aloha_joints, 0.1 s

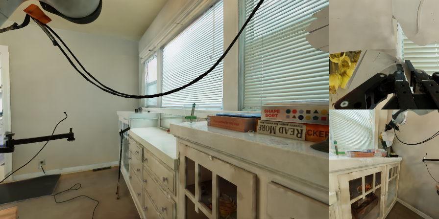R joints -24 35 -7 -52 16 153 -14, 808 -429 418, 84 -36 -41, 38 92 -1, 11. Camera 187 -447 114, 62 78 -3, 78 -62 -1
[-0.424, 0.602, -0.119, -0.906, 0.287, 2.672, -0.247, 0.12]

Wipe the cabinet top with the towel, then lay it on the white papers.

[-0.433, 0.693, -0.081, -0.810, 0.309, 2.664, -0.276, 0.00]
